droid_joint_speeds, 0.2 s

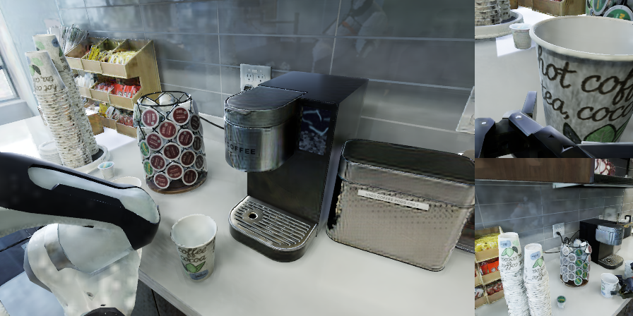R joints 66 -38 -107 -155 69 131 21, 430 -15 50, 60 78 -17, 79 -61 0, 87. Camera 175 -558 474, 70 53 -48, 59 -80 -2

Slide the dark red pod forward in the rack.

[-0.32, 0.17, 0.17, -0.05, -0.13, -0.20, 0.15, 0.00]
